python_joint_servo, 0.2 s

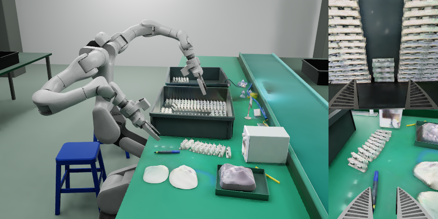R joints -142 -42 49 -161 93 -59 -37, 340 -271 122, 66 12 -74, 17 -99 0, 49. L joints -46 63 135 -100 42 -47 -35, 593 313 202, 42 -4 -91, 8 100 0, 100. Camera 534 -1766 818, -10 93 -34, 99 10 0
right.servo_j([-2.483, -0.731, 0.854, -2.819, 1.617, -1.036, -0.639])
right.gripper.move(0.049)
left.servo_j([-0.800, 1.094, 2.364, -1.737, 0.729, -0.827, -0.616])
left.gripper.move(0.100)

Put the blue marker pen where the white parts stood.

finish()
